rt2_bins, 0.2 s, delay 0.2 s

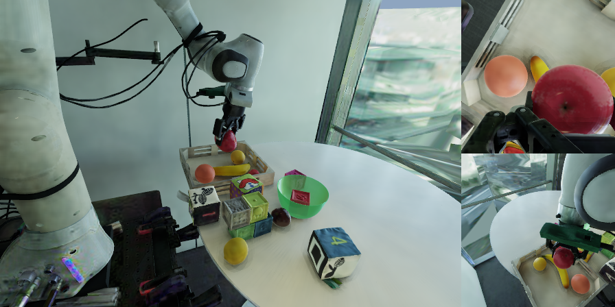R 450 250 143, -16 16 -97, 85 52 -6, 72. Camera 189 -449 493, 33 82 -47, 93 -36 4

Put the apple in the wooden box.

0 126 135 109 128 128 127 162
